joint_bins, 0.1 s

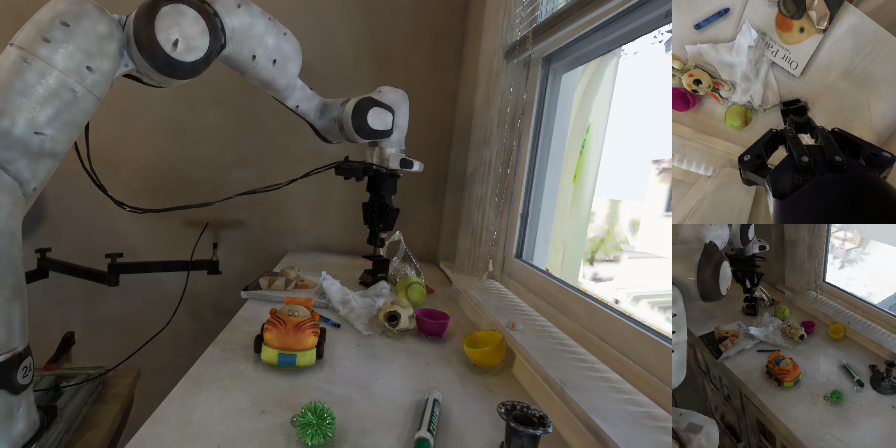R joints 21 28 3 -81 -2 109 15, 641 275 108, -1 -1 -100, -17 99 -1, 31. Camera 329 -562 266, 24 96 -14, 97 -23 8

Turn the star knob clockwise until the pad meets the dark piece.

132 128 122 128 130 128 166 0
